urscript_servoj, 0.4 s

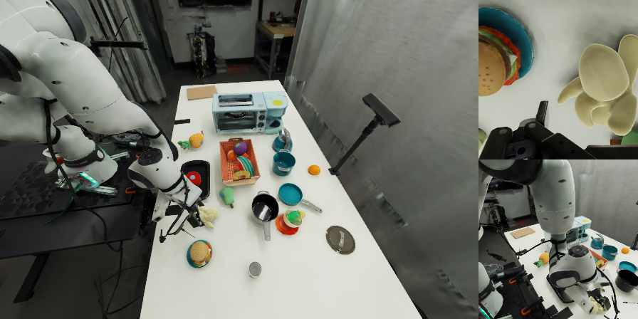R joints -32 33 2 -144 2 196 -34, 442 -252 71, 28 -15 -95, -4 99 -17, 89. Camera 549 -558 763, 10 64 -76, 99 -15 0
servoj([-0.5510, 0.5755, 0.0365, -2.5189, 0.0271, 3.4246, -0.6004])
rq_move(0)

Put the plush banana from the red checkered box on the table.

servoj([-0.5872, 0.2081, 0.0702, -2.6949, 0.0267, 3.2096, -0.5990])
rq_move(1)
